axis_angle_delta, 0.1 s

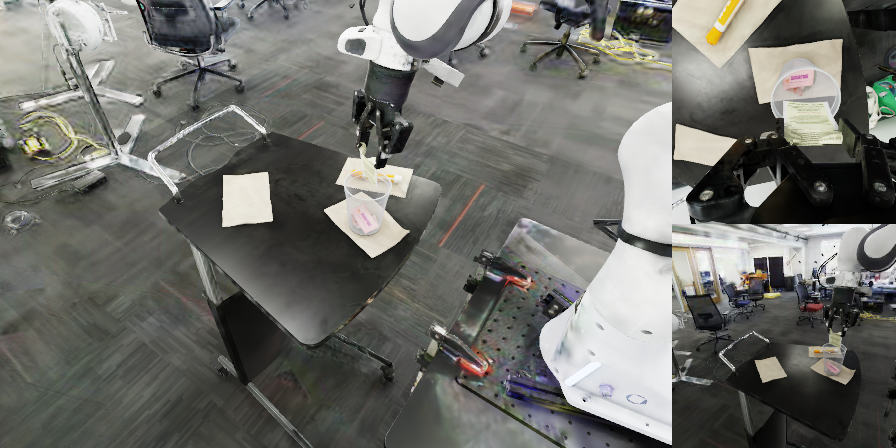R 448 -52 181, 7 16 -98, -91 42 0, 54. Camera 147 475 624, 40 -56 -72, -81 -58 0

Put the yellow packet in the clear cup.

position: -0.1 0.4 -1.4; rotation: 0.80 -0.44 -0.41 0.1; gripper: 1.4
